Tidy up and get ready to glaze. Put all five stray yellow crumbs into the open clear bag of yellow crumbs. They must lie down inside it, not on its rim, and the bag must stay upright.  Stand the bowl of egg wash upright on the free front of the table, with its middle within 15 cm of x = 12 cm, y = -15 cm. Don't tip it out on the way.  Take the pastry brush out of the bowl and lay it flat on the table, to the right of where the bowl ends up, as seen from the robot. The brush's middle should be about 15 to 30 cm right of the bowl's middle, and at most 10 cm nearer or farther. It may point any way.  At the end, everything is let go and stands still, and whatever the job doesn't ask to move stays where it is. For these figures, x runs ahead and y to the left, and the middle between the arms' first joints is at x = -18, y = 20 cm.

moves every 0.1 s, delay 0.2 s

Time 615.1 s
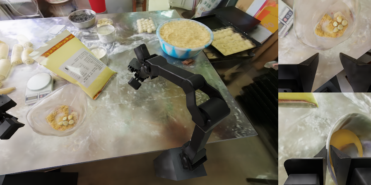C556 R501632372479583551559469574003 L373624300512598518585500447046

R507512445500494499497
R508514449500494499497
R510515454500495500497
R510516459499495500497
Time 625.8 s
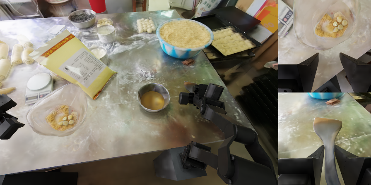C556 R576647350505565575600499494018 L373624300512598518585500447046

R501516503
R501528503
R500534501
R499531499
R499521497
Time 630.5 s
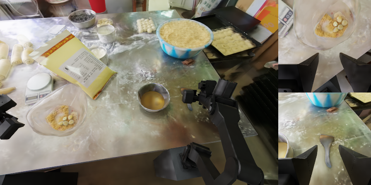C556 R574630342505565576600499494046 L373624300512598518585500447046

hold
hold
hold
hold
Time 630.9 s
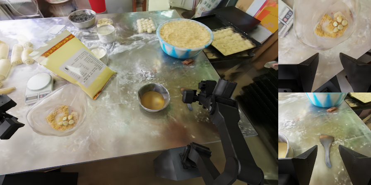C556 R574630342505565576600499494046 L373624300512598518585500447046

done
